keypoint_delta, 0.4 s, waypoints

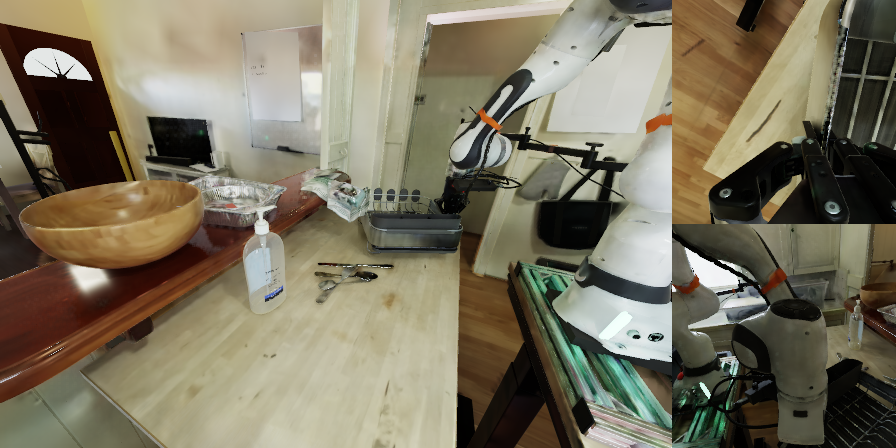R 439 365 837, 2 100 1, -99 2 -13, 8. Camera 464, 2 43 90, 100 -4 0

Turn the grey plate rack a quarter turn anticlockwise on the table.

R499491592482500507507499489
